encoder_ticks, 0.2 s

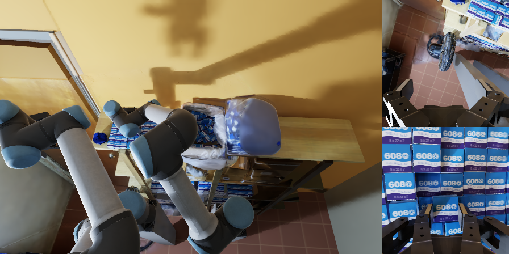R joints -137 -47 87 -128 -101 44, 443 317 27, 10 -16 -98, -3 -99 15, 33. L joints -143 -117 116 -90 -91 18, 163 498 355, 2 0 -100, 33 -95 0, 85. Camera -151 -36 1126, 51 3 -86, 5 -100 0
484,1515,3035,594,904,2549,33,418,714,3366,1025,1018,2252,85

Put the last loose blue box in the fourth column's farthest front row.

484,1514,3035,593,906,2548,5,418,714,3366,1025,1018,2252,85
